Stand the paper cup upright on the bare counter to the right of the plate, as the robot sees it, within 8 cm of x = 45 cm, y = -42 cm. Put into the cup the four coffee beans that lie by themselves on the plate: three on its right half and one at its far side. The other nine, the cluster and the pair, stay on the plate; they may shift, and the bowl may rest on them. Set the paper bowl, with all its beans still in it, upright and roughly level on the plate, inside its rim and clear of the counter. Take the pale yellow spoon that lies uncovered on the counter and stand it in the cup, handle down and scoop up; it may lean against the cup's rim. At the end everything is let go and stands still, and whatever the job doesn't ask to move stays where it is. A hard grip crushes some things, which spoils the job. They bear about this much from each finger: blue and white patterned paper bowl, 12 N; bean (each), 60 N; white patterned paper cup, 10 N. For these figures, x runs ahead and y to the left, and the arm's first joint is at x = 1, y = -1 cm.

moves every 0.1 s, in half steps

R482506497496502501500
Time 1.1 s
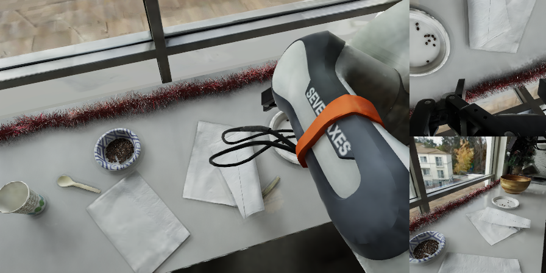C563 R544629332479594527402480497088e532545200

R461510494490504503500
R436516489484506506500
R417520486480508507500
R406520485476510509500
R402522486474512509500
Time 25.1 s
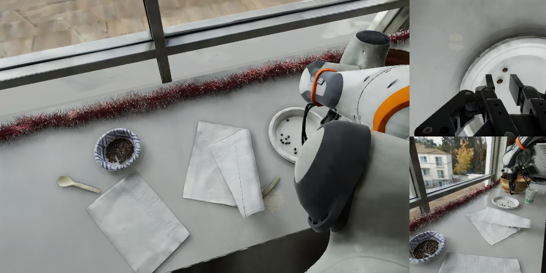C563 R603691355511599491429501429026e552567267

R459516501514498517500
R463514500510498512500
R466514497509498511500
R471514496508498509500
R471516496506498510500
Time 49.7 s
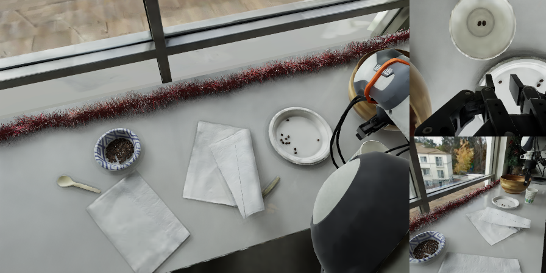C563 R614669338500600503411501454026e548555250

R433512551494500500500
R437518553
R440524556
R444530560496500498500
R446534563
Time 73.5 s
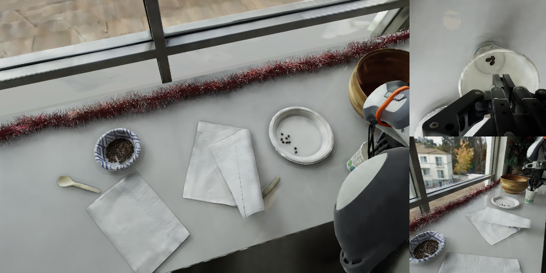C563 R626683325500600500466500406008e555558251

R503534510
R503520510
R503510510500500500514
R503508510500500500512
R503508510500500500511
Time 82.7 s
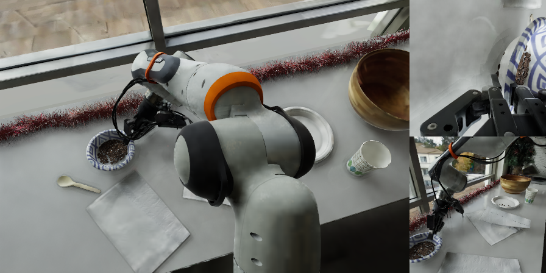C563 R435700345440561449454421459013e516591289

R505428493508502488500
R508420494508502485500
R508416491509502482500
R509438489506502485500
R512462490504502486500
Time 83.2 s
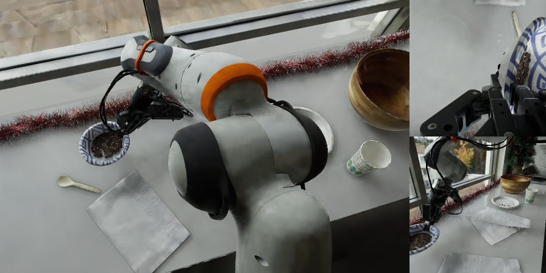C563 R434688345442566452451425456013e515582284

R515486490502502490500
R515498493501500492500
R513502494501500492500
R513498497501500492500
R512496498499500493500
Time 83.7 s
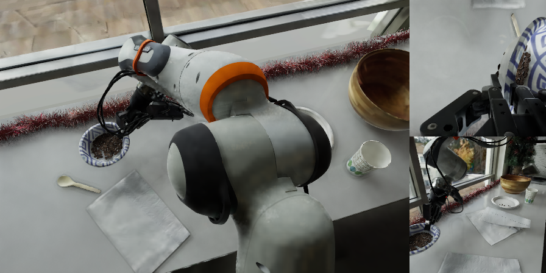C563 R434687344443568453449426456013e515580283

R510494499
R506494498
R503498497
R500500497
R499500496
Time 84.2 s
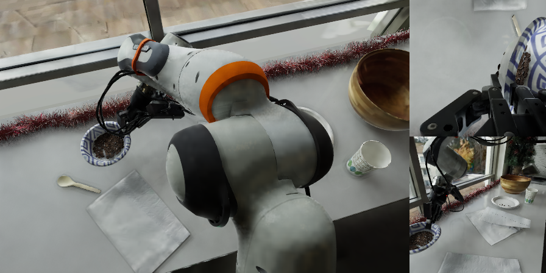C563 R435687344445569453447428456013e515579282

hold
hold
hold
hold
hold
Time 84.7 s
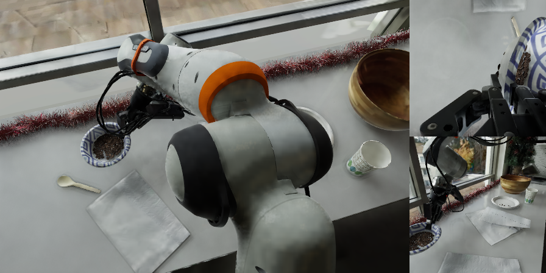C563 R436687344445569453447427456013e515579282

hold
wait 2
R527496501501488502500
R555492501501476502500
R581488503501464502500
R593486508503460503500
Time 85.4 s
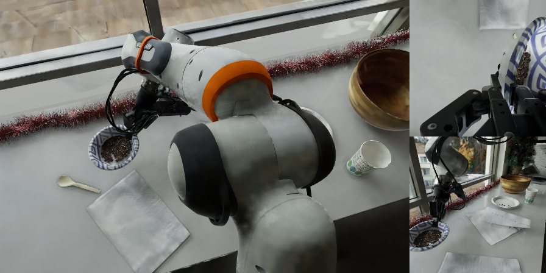C563 R444685342452570446451428450013e516579282

R596488511502456506500
R593492511501456507500
R588498512501454507500
R587502513501454507500
R587504513499454508500
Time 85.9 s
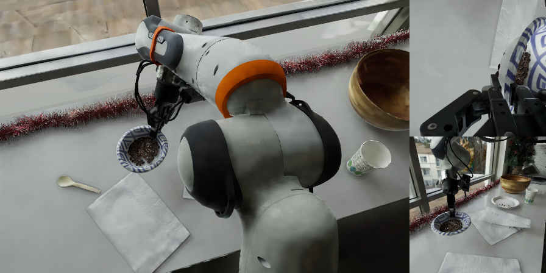C563 R463681341469570435466429439013e519582284

R587504513499454508500
R587506516499454508500
R585506517499454508500
R586508519499454508500
R586508519499452508500
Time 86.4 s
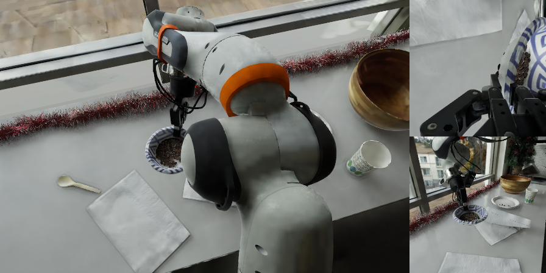C563 R481680341489569429485428432013e519586287

R588510520499452508500
R588510520499452508500
R589512522499452508500
R589514522499452508500
R587516523496452508500
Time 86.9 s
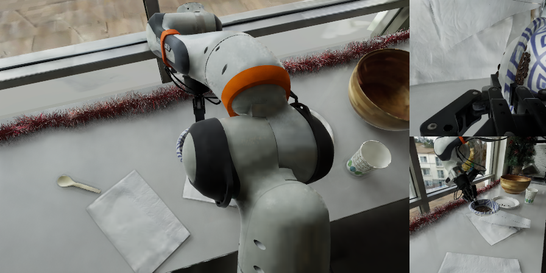C563 R500679343510569428505428431013e520587288

R586516522496452508500
R587518523496452508500
R587518523496452508500
R589520522496452508500
R589522522496452508500
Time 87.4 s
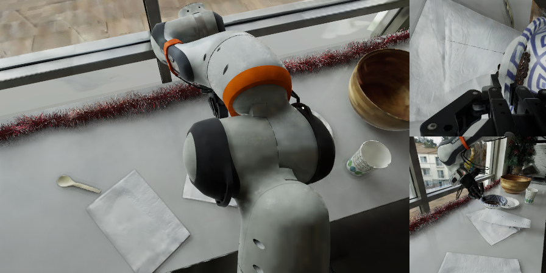C563 R518679347530568433523427436013e520587288

R589524522499452508500
R589524522499452508500
R589522519499452508500
R591522518499452508500
R591524518498452510500
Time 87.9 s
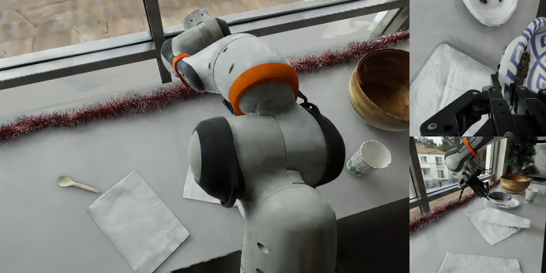C563 R536681352547567443539426445013e522585286

R591524518498452510500
R589526516498452510500
R588528518498452510500
R587528516498452510500
R585530517498452510500
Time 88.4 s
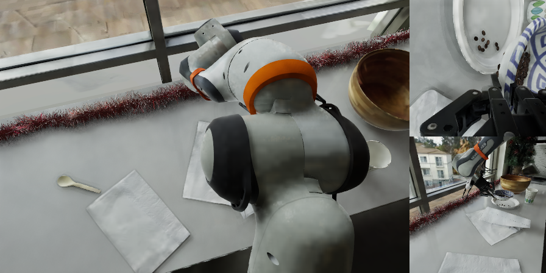C563 R554684357560567456552426458013e527580284

R585530517498452510500
R582530517498452510500
R553526510496464508500
R539536506496468508500
R526544507498470507500
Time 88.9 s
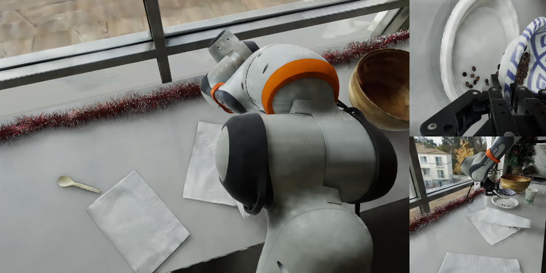C563 R569687361568567469559425470013e531577281

R521546509499474508500
R508550504499480511500
R500550503499486514500
R493548504500488516500
R490544503502490514500
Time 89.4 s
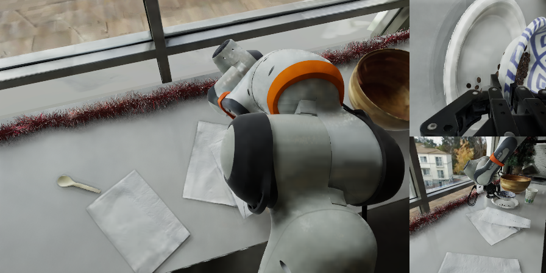C563 R572692361568568474563427473013e533577281

R488544505502490514500
R487544503503492516500
R487544503501492517500
R487544503501494517500
R486542502501494517500
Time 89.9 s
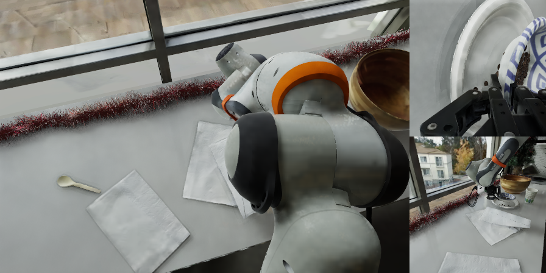C563 R573696361566571476566430473013e534577281

R484536503500494516500
R481532503499494514500
R478530502499494514500
R478528502500494513500
R478528502500494513500
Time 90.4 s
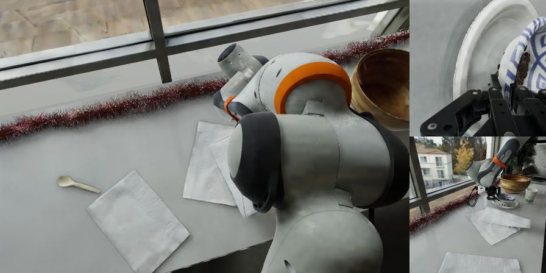C563 R572698362564573477568432473013e535577281

R482524500499496511500
R487516497498498507500
R493510501
R497506503
hold
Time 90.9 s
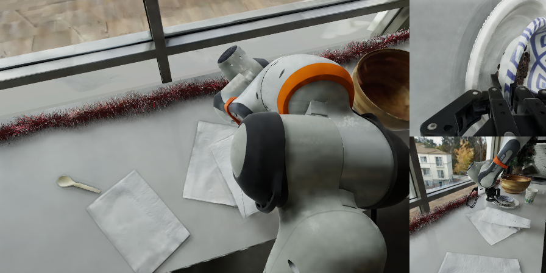C563 R570700361562575478571434475013e536577281

hold
hold
hold
hold
hold
hold
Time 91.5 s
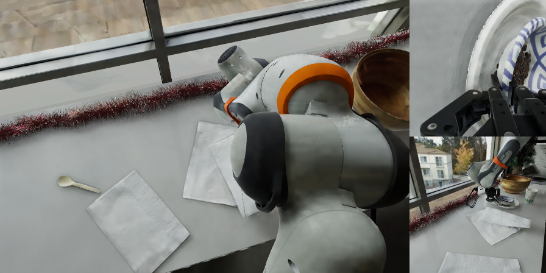C563 R570700361562575478571434475013e536577281

hold
hold
hold
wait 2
R500498497
R500498497500500500508
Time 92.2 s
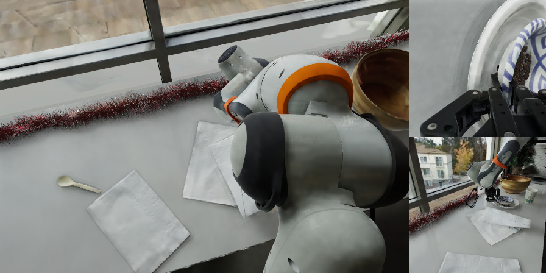C563 R570700362562576478571435475014e536578281

R500498497500500500508
R500498497500500500506
hold
R490484501
R480472504
R466456510
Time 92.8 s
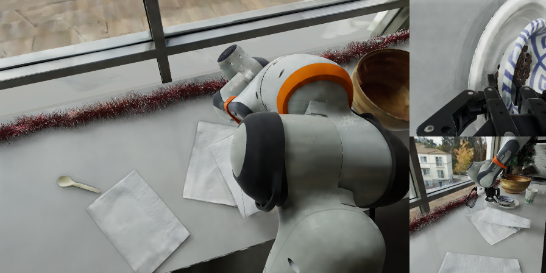C563 R569700362561576478571435474021e535577281

R458440512
R451424513
R447414511
R433402498499500498511
R419394487499500498511
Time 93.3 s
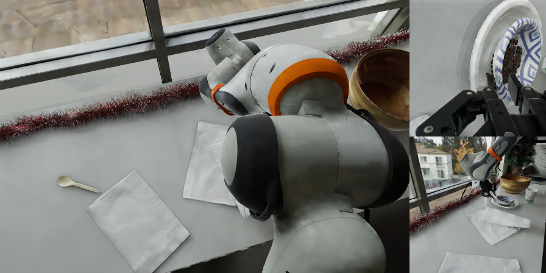C563 R560688365561576477571435474028e532574278

R406392472499498498509
R398394463
R429422465
R463452468
R492478475
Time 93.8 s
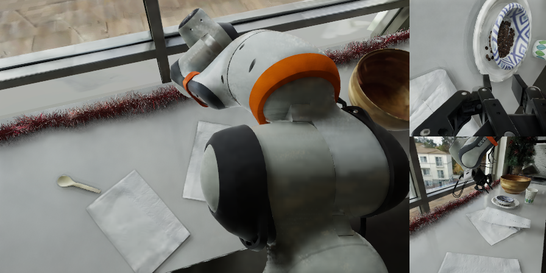C563 R545673363561576478572435475032e526567273

R509494479
R509498482
R508496485
R507492489
R504492492
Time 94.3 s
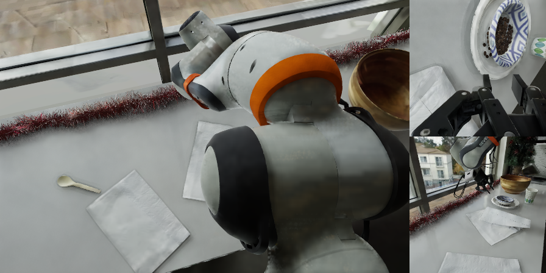C563 R546673360561576477572434476032e526567272

R502492496
hold
hold
R498504504
R498506504
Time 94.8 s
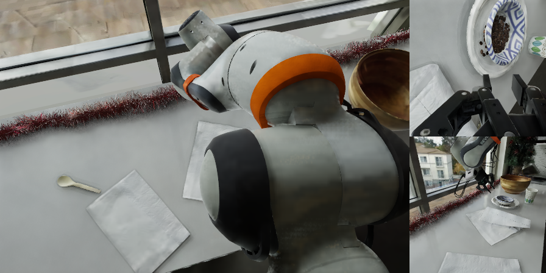C563 R546672359562575477571434475032e526565271

R498506507
R500504506
R498504504
R498504504
R498502504
R500502503
R495504504e498504504
R487504506503504500500e495506507
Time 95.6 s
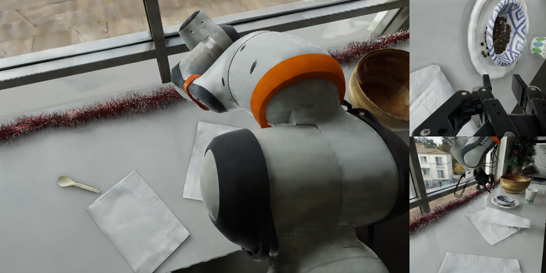C563 R546672360562576478571435475032e526565271

R469506510507506499500e489508509
R449508514512510498500e483512511
R426510518514514498500e477516516
R407514520518518500500e470520520
R390514524521522500500e465526524
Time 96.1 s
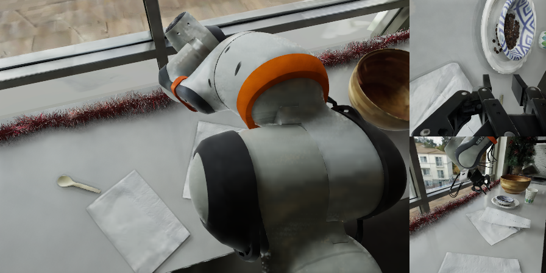C563 R537673361561577481569436466032e523566272

R377516525524524501500e459530526
R363516524527528501500e455534527
R351518518528532500500e451536528
R340520512530536501500e445540528
R329520502530538501500e439544527
